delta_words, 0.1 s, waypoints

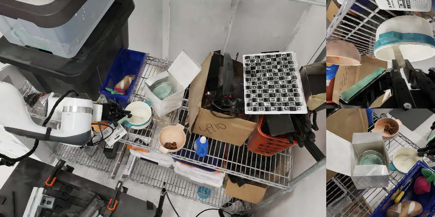R -147 942 580, 74 61 29, -38 2 92, 15. Camera 1038, 1 84 54, 100 -1 0

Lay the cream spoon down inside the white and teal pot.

R right 13 down 25 away 21 tipaway 2 ccw 1 tipright 1 close 15
